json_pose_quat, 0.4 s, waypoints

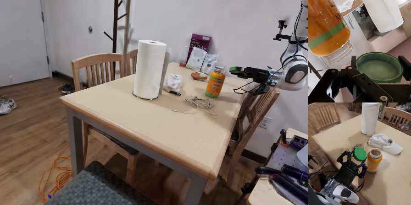R 473 -209 198, 85 53 3, -48 73 49, 68. Camera 137 826 408, 58 -69 -43, -71 -69 14
{"arm": {"position": [0.473, -0.209, 0.198], "rotation": [0.617, -0.017, 0.696, 0.366], "gripper": 0.068}}

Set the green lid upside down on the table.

{"arm": {"position": [0.435, -0.146, 0.160], "rotation": [0.373, 0.301, 0.688, 0.544], "gripper": 0.028}}
